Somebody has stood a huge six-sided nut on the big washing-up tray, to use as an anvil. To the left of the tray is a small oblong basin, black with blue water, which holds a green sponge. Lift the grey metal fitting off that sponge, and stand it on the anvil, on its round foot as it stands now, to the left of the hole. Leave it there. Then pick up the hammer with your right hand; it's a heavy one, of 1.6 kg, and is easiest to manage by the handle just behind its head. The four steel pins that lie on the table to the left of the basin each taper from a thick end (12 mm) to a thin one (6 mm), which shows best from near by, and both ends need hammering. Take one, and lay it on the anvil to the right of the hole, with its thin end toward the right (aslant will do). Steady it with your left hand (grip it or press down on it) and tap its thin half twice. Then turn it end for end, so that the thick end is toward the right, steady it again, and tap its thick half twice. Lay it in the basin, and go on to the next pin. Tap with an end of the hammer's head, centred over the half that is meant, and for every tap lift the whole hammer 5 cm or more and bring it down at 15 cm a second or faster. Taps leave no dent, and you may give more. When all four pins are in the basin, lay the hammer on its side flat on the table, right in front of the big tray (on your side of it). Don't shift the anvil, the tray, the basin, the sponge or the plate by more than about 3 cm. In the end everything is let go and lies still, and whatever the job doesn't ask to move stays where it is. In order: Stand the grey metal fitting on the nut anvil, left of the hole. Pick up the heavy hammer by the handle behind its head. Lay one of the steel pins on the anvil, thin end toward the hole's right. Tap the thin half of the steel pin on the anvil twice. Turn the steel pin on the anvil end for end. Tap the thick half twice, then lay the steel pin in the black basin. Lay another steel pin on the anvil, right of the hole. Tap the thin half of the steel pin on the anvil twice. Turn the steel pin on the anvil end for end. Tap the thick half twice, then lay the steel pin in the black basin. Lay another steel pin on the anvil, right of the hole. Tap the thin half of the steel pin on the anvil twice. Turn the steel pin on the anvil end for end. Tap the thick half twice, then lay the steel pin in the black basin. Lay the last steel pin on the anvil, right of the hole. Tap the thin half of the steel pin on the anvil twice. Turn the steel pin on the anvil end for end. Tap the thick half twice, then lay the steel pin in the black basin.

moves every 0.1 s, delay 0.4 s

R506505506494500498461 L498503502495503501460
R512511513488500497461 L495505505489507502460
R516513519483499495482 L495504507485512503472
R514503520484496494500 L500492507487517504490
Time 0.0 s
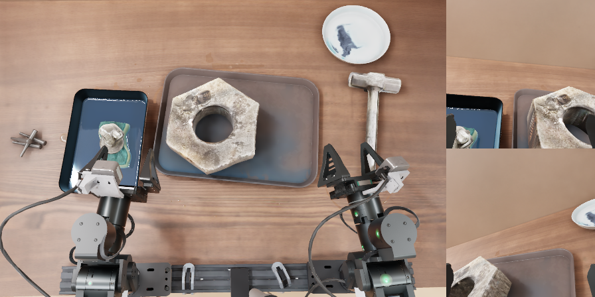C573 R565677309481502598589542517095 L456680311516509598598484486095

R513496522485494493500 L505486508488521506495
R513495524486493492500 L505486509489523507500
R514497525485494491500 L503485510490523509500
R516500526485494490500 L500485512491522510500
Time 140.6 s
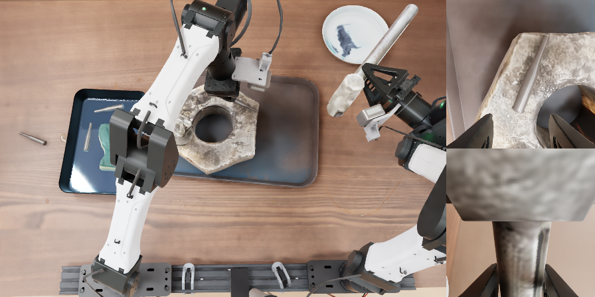C573 R577674350429498571500400497031 L512700348523597491491493401041

R459493507502496499490 L500501499477419505500
R461489509504497499490 L500502499477419505500
R461486510506497498490 L500501500477419505500
R461486511506496498490 L499502499477418506500
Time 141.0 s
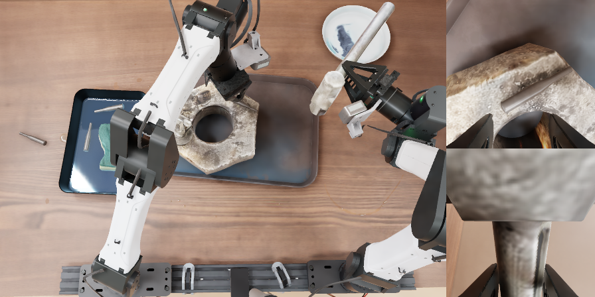C573 R567675352426499567502400500031 L512700348525596490551478417041

R460484513506496499490 L499502500477419506500
R463481515508496499490 L499502499478423506500
R473482515508497499490 L499502499483441505500
R478487515506498499490 L499502499487453504500
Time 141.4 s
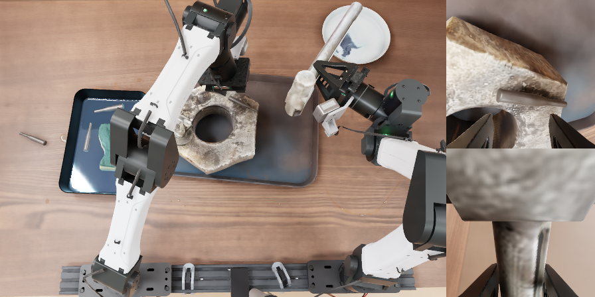C573 R551677353422501563502400504031 L511701348528596491596472493041

R481493514504499499490 L499502499489462503500
R482495514504500499490 L499503499491468503500
R482493513505499499490 L499502500492474503500
R485490512506499500490 L499502500494480502500
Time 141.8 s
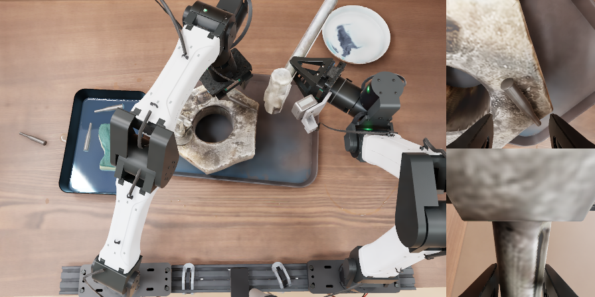C573 R540674354419500559501400502031 L511701348528596493581480555041

R487488512507499500490 L500501500496487502500
R487487511507499500490 L499501500498492502500
R487487511508498500490 L499501500499496501500
R486486510508498500490 L499501500499497501500
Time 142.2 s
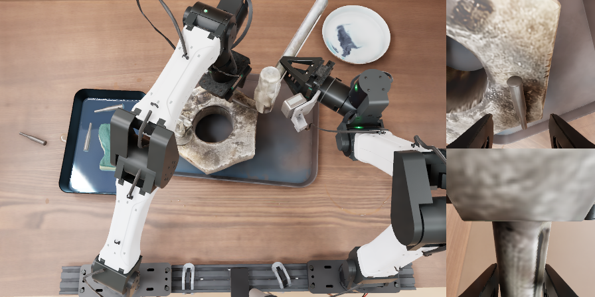C573 R535676355419503559500400504031 L511701348528596493557489582041

R485486509508497500490 L499501500
R488484508508497500490 L498501500
R491483508508497500490
R493483509509498500490
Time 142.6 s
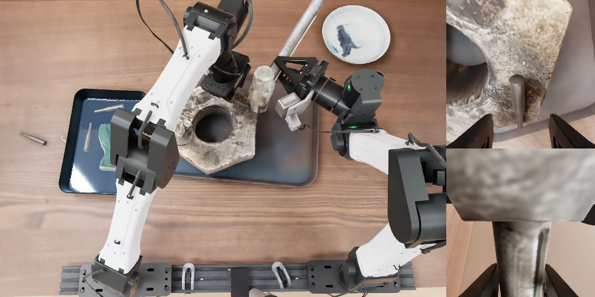C573 R533678356420503560500400505031 L511701347528596494550491586041

R494483509509498500490
R494483508508498500490
R493483508508497500490
R494484506507497501490
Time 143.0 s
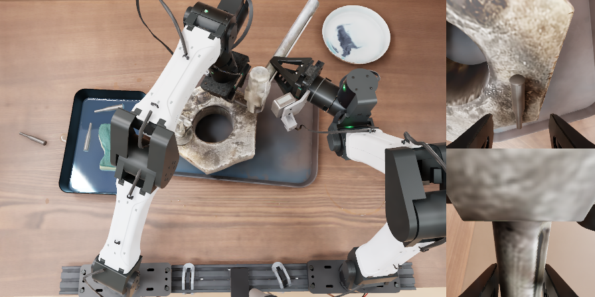C573 R531678356420504560500400506031 L511701347528596494549492587041

R495489502506497501490
R497496499502498500490
R498502499
R499504499
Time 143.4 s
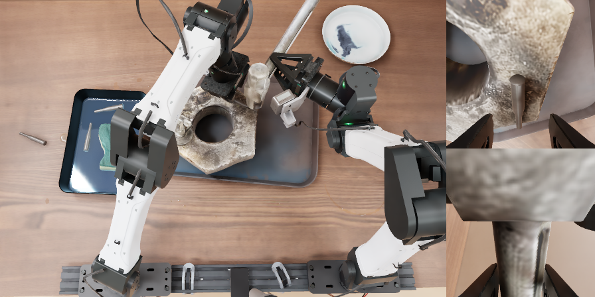C573 R531677358420502560499400503031 L511701347528596494549492587041

hold
hold
R501501501
hold
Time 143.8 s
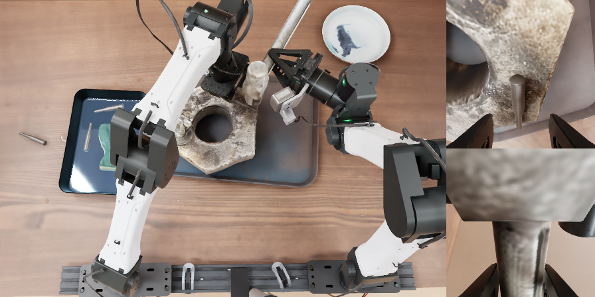C573 R529674358418499558500400498031 L511701347528596494549492587041

hold
L501508499499500501485
L502515499497500502485
L501522498496500503492
L502528498494500504500
L502534498493500504500
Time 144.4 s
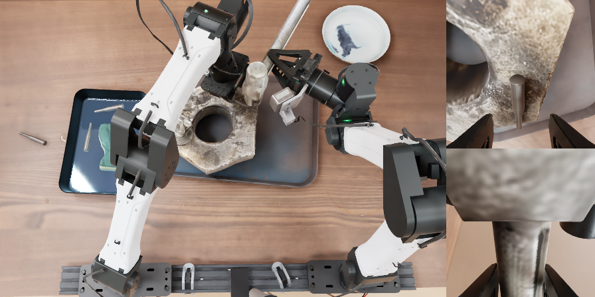C573 R529674358418499557500400498031 L511701347528596494549492587038

L502538499493500504500
L502533499494500504500
L502527499495501503500
L502523500496500503500
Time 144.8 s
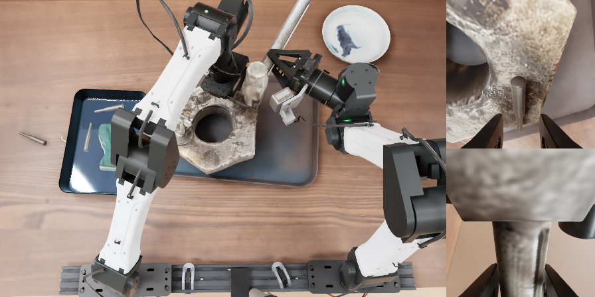C573 R529674358418499557500400498031 L511703347527596492549493587027

L503520500497501502500
L503517501
L503515500
L503515500
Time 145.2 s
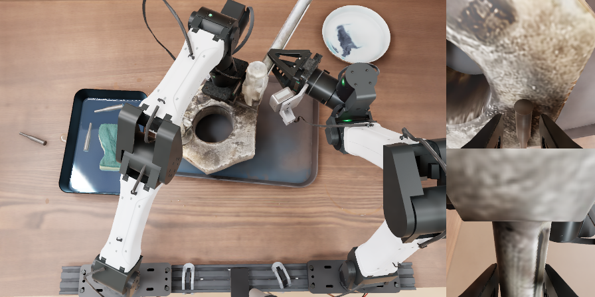C573 R529674358418499558500400498031 L511708347525596489549498587027

L503516500
R502494499498500499490 L503515500
R504489498495500499490 L502515500
R504477498 L502515500498500502473
R504456498505500501490 L502515500498500501473
R502461498511499502490 L500515497497500502488
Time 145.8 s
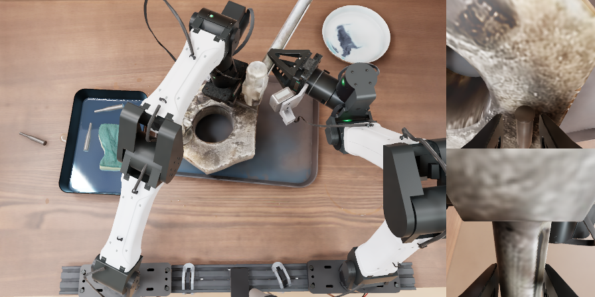C573 R529675358418500558499400499031 L511709347524596488549499587027

R501475497514497502490 L500515497497500502488
R500497496511497502490 L500515496497500502488
R500523495505497501490 L500515496497500502490
R501549494500497500490 L500516496497500502490
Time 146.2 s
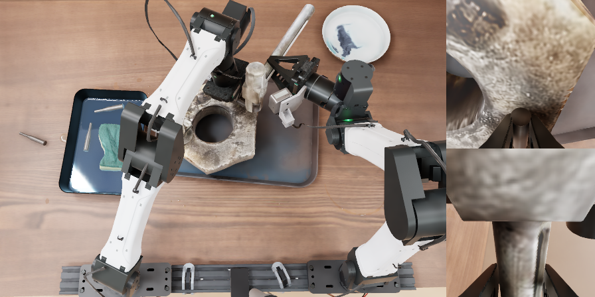C573 R530682359420512559497401516031 L511709348525596489549498587012

R503566493497497500490 L500516496497500502490
R503571492494498496490 L500516496497500502490
R502568491493499492490 L500516496497500502490
R502530490494500494490 L500517496497500502490
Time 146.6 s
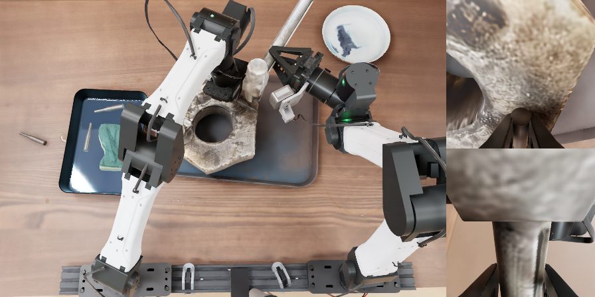C573 R530673360420498560500400495031 L511709348525596489549498587012

R503503491496500495490 L500517496497500502490
R504494491495500496490 L500517496497500502490
R503478490498499498490 L500517496497500502490
R502462489 L500517496497500502490
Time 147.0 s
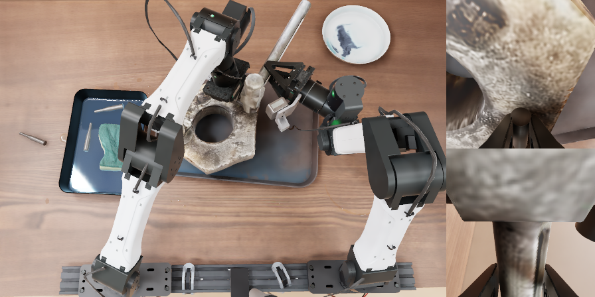C573 R529689360419498558499400497031 L511709348525596489549498587013

R502452489504497502490 L500517496497500502490
R502437491507498503490 L500517496497500502490
R502429492507498503490 L500517496497500502490
R501431494506497504490 L500517496496500502490
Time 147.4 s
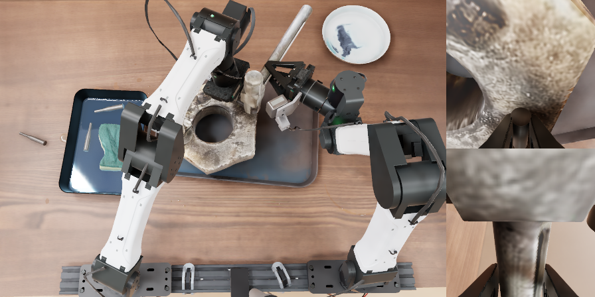C573 R530690360420507560496400507031 L511709348525596489549498587012

R501456496508497504490 L500517496497500502490
R500484497509497504490 L500516496497500502490
R500510495505497503490 L500516496497500502490
R500535494500497502490 L500516496497500502490
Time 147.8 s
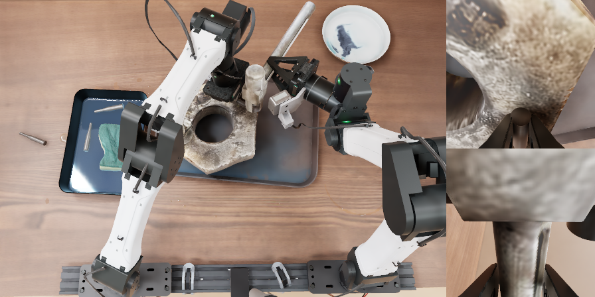C573 R530683359420510560496401511031 L511709348525596489549498587012

R502558493495497501490 L500516496497500502490
R504570492494498501490 L500516496497500502490
R503571491492499497490 L500516496497500502490
R502566491492499493490 L500516496497500502490
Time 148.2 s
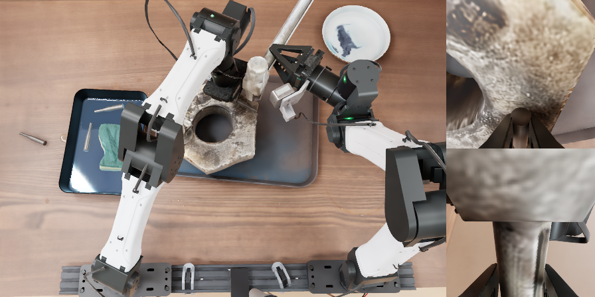C573 R530672360420498560499400494031 L511709348525596489549498587012

R503528491493500495490 L500516496497500502490
R504503492495500495490 L500516496497500502490
R503494492494500496490 L500516496497500502490
R503478491498499498490 L500517496497500502490
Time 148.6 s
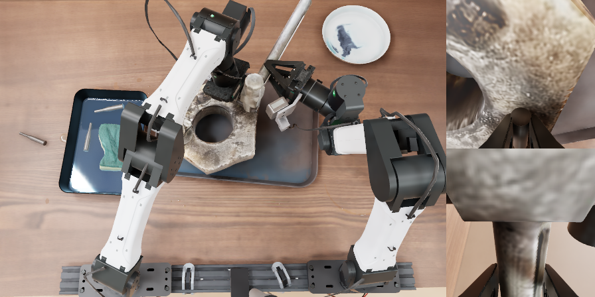C573 R529688360418498558499400495031 L511709348525596489549498587012

R502462490502498500490 L500517496497500502490
R501452489505497501490 L500517496497500502490
R510452490508498502490 L500517496496500502490
R518458490509499502490 L500517496497500502490
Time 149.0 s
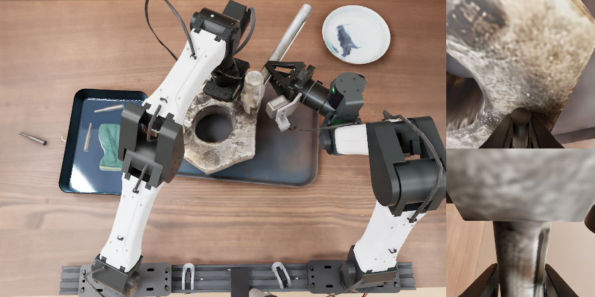C573 R530690360420505560497400505031 L511709348525596489549498587012

R527468488507500502490 L500515496497500502514
R537478487505501502490 L500514496496500502514
R543484484504502502490 L500511497497500502512
R542487480502501502490 L503509501
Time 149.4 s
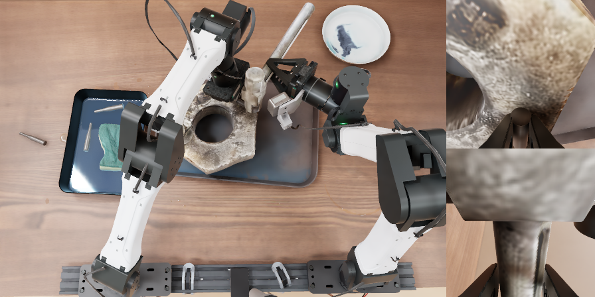C573 R530684359420507560496400507031 L511709348525596489549498587012

R539489478501500502490 L503497502501500499500
R535489477501499502490 L503485502504500497500
R533489476501498502490 L506470501508501496500
R533490476501498502490 L509456499512502496500
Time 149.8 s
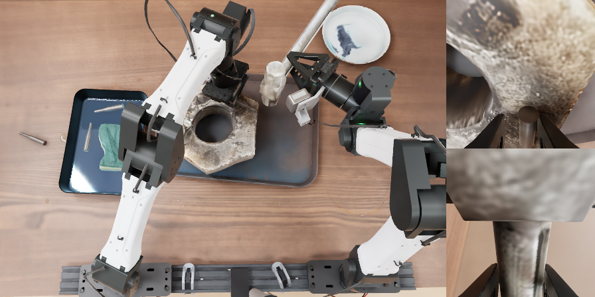C573 R540679360423503564497400501031 L511709346523596487549500587024

R522492478 L508456498512502496500
R522494479499498501490 L513459492513503499500
R525495479499499502490 L517469489514504503500
R518497479 L512478489511503504500
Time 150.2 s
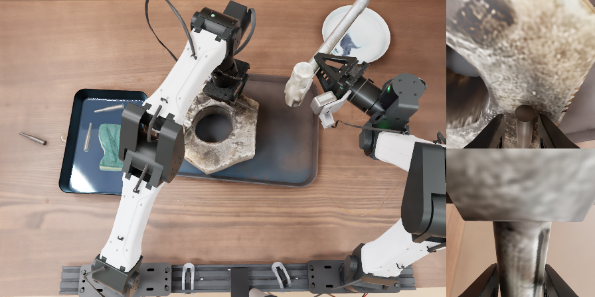C573 R556677358427501568498400499031 L512709347524596488550498587025

R520498481498500502490 L510481489510503504500
R519500482496500502490 L506480493510502503500
R519500482497500502490 L504477495510501503500
R515500483497500502490 L502475496509500502500
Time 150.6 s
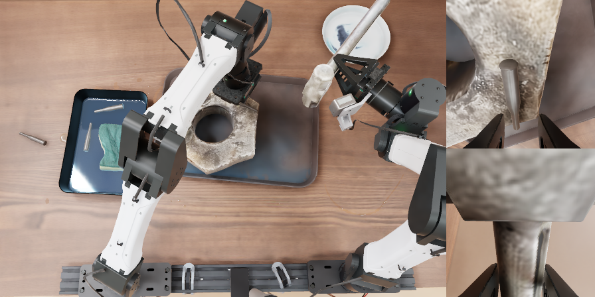C573 R565675356427498569498400496031 L518704345523597497555490583025

R512501485497500502490 L500475497509508501517
R509501486497500503490 L496476500509514500517
R508501486497500503490 L494476502509518500508
R509502487496500503490 L495475501509520500500
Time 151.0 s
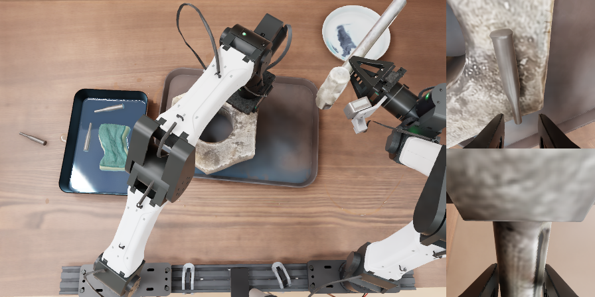C573 R572674354429498570498400495031 L522705342517599501559489580025

R509505488494501503490 L495475501509520500500
R507505489495501503490 L496476500511538503500
R505504491495501503490 L496476500514555506500
R503503491496501503490 L496476500515570509500
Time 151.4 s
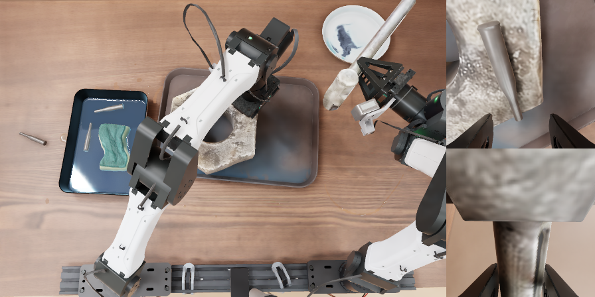C573 R575673353429496570498400493031 L523705342515599503567488573041

R502503491496501503490 L496476500515577511500
R502503491496501503490 L495476501513580512500
R503504492495501503490 L495477502512582513500
R502504492496502502490 L497477505511583513500
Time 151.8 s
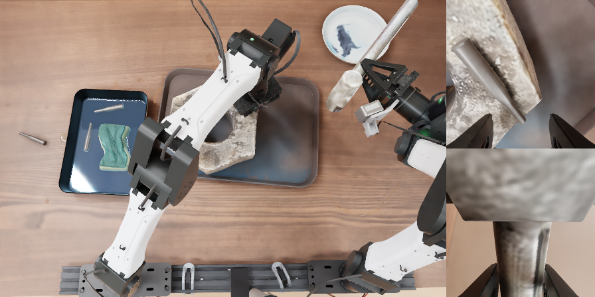C573 R576673352428497570498400494031 L523706342512599504590488541041

R501502494497501501490 L498479506510583514500
R500501497 L498481505508583515500
L497485504506583517500
R500502500 L497487504504583516500
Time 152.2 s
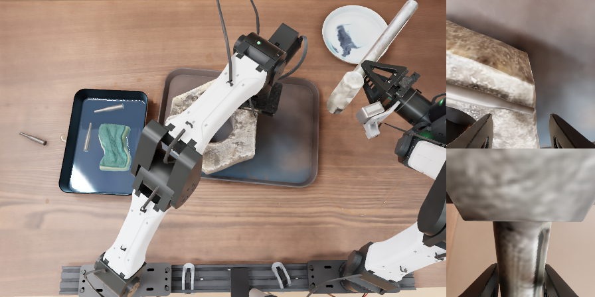C573 R577673351428497570499400495031 L522705341505600505597497475041

R500502500 L498488505501583515500
L498490504500576513500
L499491504499568511500
L499491502500547507500
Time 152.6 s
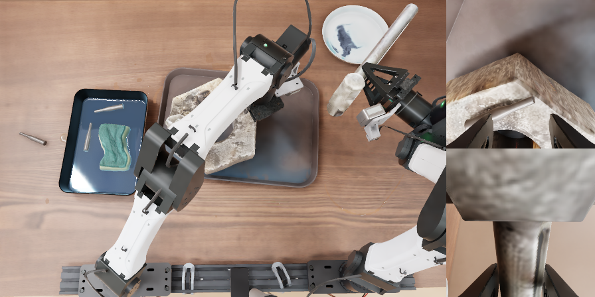C573 R577673350429498570501400497031 L523703342497599510548511413041

L500491502500529503500
L500491501500515501500
L500491501501508500500
L501491501501504499500
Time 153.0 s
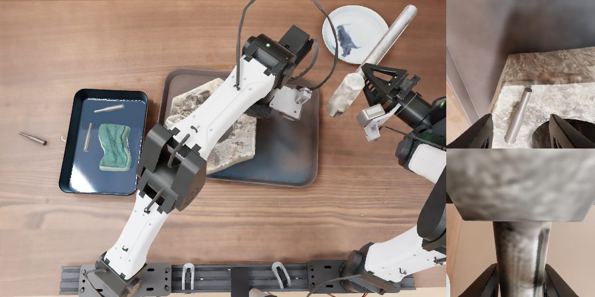C573 R577674350429498570501400498031 L523703342492599513468510406041

L500490501501502498500
L501491501
L501491501
L500491501
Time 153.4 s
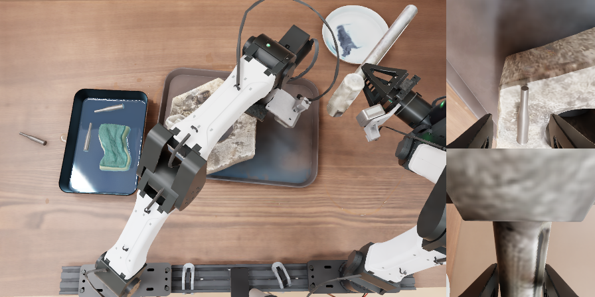C573 R577674350429498570500400498031 L523703342491599514452508412041

L500492501
L499493500
L499494500
L500494500
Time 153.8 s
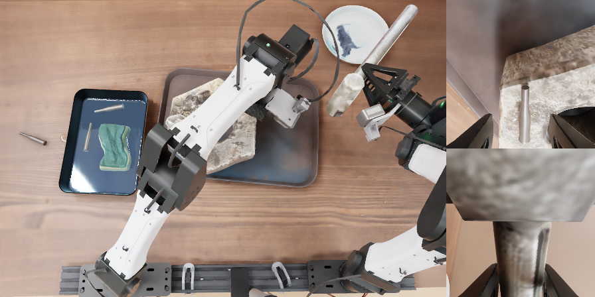C573 R577674350429498570500400498031 L523703342492599514451508413041

L500494499
L500494499
L500495499
L500498499
L500502499
L500503499
L500503499
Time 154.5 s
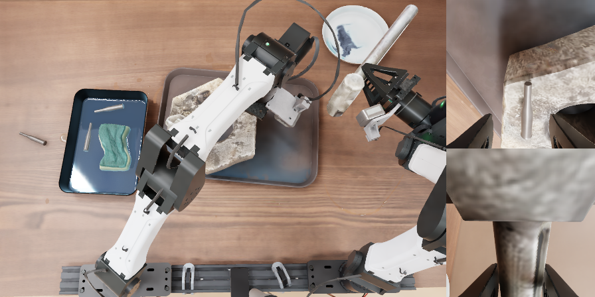C573 R577674350429498570500400498031 L523701342493599516451510414041

L499503500
L499503500
L500503499
L500503499
L499503500
L499503500
L498510500498500502484
L496517501497500503484
L496524500496500504492
L497531499494500505500
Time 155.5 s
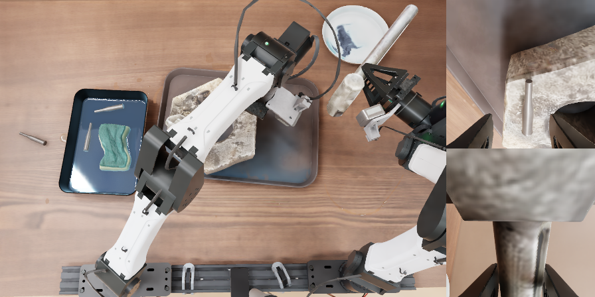C573 R577674350429498570500400498031 L523700342494599516451511414041

L496537499493500506500
L496539499493500506500
L497533499494500505500
L497528500495500504500
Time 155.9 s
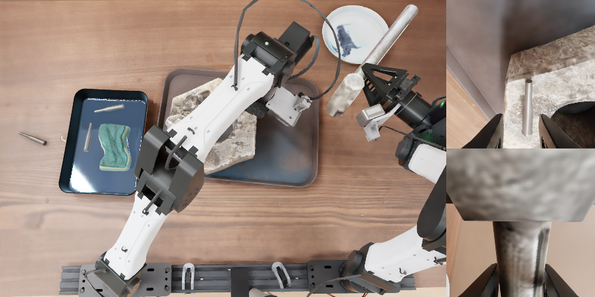C573 R577674350429498570500400498031 L523700342493599516451510414026

L497524500496500503500
L497521500496500503500
L497519500497500503500
L497519500497500503500
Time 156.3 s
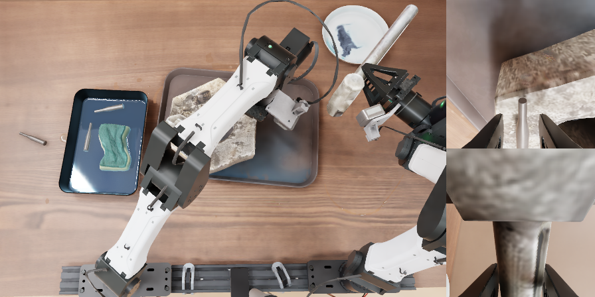C573 R577674350429498570500400498031 L523706342490599512450505413026

L497519500497500503500
L497519500497500503500
L497517501497500502500
L498514501
L498514501498500502474
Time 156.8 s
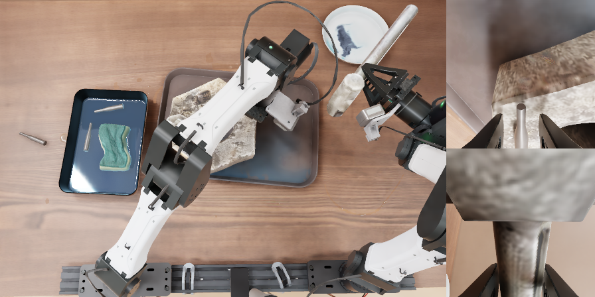C573 R577674350429498570500400498031 L523708342489599511450504413026

L498514501498500502474
L497513500498500502492
L498513500498500502492
L498513500498500502492
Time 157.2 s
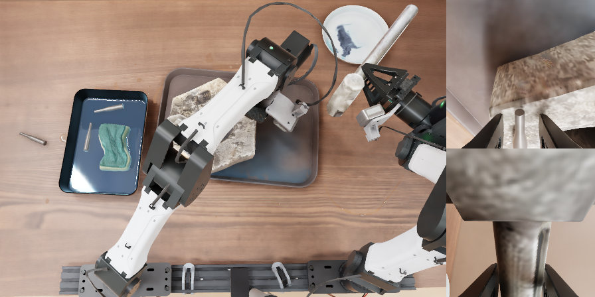C573 R577674350429498570500400498031 L523709342489599510450503413026

L498514500
L498501500500500500492
L498487500503500498492
L495473502505499496492
L492459504507498494492
L492457505507498494492
L484459510505496494492
L478464512503494494492
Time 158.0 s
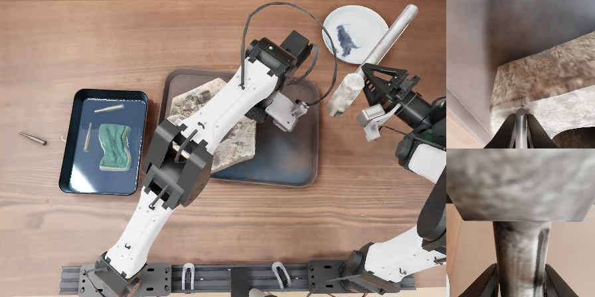C573 R577674350429498570500400498031 L522709342489599510450504413008

L474469516501492494492
L475471518501492494492
L488472514503480491492
L500478508503468489492
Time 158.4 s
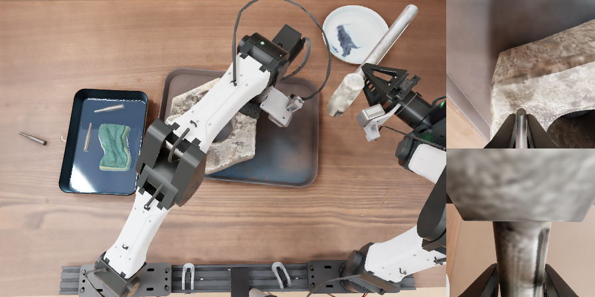C573 R577674350429498570500400498031 L520706343490599511453505412008

R493499501 L506482502501449487492
R486499502500498500490 L508483501499435485492
R475498504501497500490 L507483502498425484492
R464496506501495500490 L505485503496420485492
